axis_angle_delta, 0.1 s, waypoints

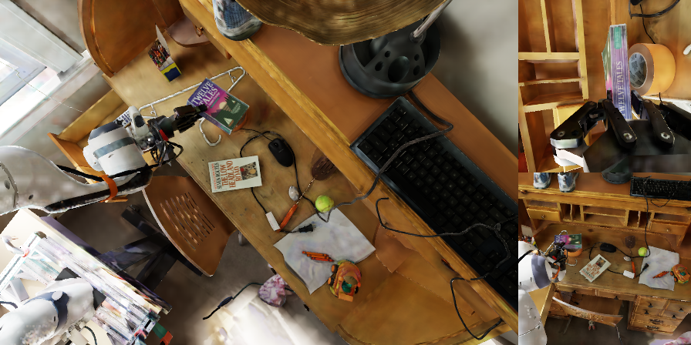R 736 10 289, 88 -39 -27, -24 11 -96, 31. Camera 627 -287 1091, 7 5 -100, 58 -81 0

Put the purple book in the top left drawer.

position: 0.3 -0.2 0.0; rotation: 0.00 -0.48 -0.88 0.5; gripper: 0.1
